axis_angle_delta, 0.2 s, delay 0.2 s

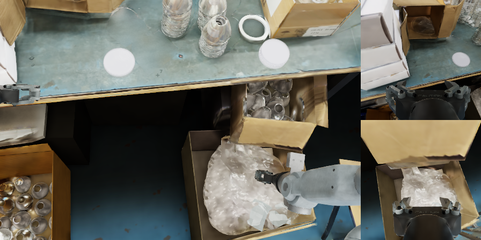R 388 -436 -275, 32 -7 -95, -21 -98 1, 79. L 513 264 154, 58 -6 -81, -11 -99 0, 100. Camera 158 -8 866, 35 -11 -93, -4 -99 10

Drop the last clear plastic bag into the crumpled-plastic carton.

right position: 0.2 0.1 0.1; rotation: 0.43 -0.90 0.10 0.3; gripper: 7.9
left position: 0.0 0.0 0.0; rotation: -0.27 0.95 0.14 0.1; gripper: 10.1
